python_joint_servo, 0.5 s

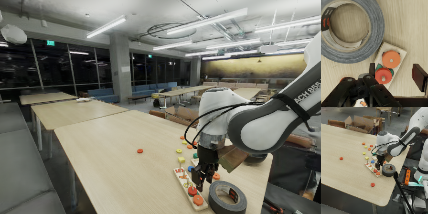R joints 4 -16 23 -155 9 141 27, 360 179 98, 1 1 -100, 13 99 1, 53. Camera 201 562 488, 68 -69 -25, -71 -70 -1
arm.servo_j([0.078, -0.288, 0.403, -2.708, 0.154, 2.470, 0.476])
arm.gripper.move(0.053)

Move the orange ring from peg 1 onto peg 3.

arm.servo_j([0.044, -0.135, 0.429, -2.674, 0.077, 2.570, 0.555])
arm.gripper.move(0.052)
